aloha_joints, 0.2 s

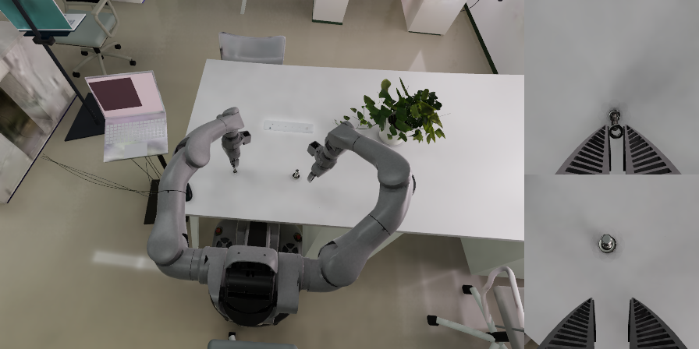R joints 39 -43 -138 -92 103 -58 10, 533 -244 129, 11 8 -99, 65 -76 1, 43. L joints -20 7 137 -51 -82 57 -45, 597 151 82, -1 0 -100, -80 -59 1, 17. Camera -170 -23 1293, 51 2 -86, 8 -100 3
[-0.348, 0.123, 2.391, -0.897, -1.434, 0.994, -0.790, 0.14, 0.672, -0.744, -2.413, -1.609, 1.803, -1.016, 0.182, 0.36]

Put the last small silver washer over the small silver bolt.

[-0.338, 0.115, 2.396, -0.876, -1.426, 0.986, -0.802, 0.11, 0.672, -0.744, -2.413, -1.609, 1.803, -1.016, 0.182, 0.36]
